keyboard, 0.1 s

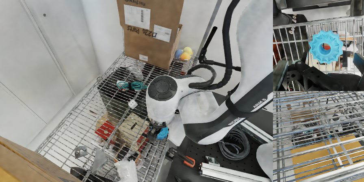R 106 603 268, 15 98 13, -57 19 -80, 88. Camera 679, 0 78 62, 100 0 0

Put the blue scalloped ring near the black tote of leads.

> f2 w1
